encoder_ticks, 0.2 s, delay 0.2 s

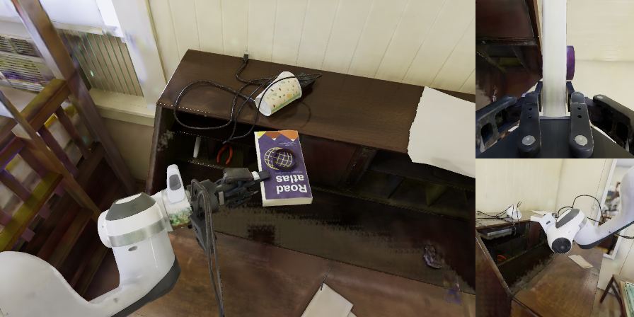R joints 79 31 -69 -126 -85 121 52, 629 -72 288, 51 -86 2, 2 3 100, 30. Camera 265 -81 866, 58 11 -81, 19 -98 0
2945,2406,1268,612,1077,3430,2640,30

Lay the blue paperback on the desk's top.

2748,2390,1245,670,759,3622,2809,0
